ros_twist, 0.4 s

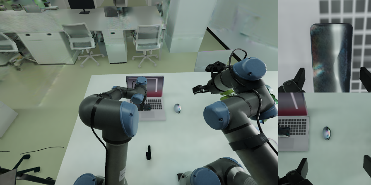R 380 -339 421, 47 0 -88, 0 -100 0, 88. L 577 -15 39, 0 0 -100, 100 -5 0, 87. Camera -64 18 935, 67 -1 -74, -4 -100 -2

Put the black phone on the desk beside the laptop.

right_twist: {linear: {x: 0.000, y: 0.000, z: 0.000}, angular: {x: 0.00, y: 0.00, z: 0.00}}
right_gripper: {position: 0.088}
left_twist: {linear: {x: 0.001, y: -0.002, z: -0.026}, angular: {x: 0.00, y: 0.00, z: 0.01}}
left_gripper: {position: 0.080}
